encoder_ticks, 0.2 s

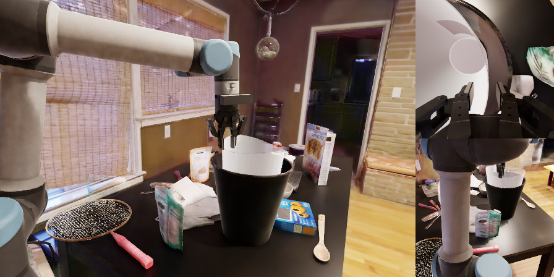R joints -205 -80 86 -99 -90 90, 582 -123 341, 5 -2 -100, -90 42 -6, 31. Camera 8 -598 523, 70 68 -22, 71 -71 3
-283,1138,3021,920,1023,3074,31

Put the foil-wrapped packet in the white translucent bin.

-220,1127,2950,1008,982,3079,31
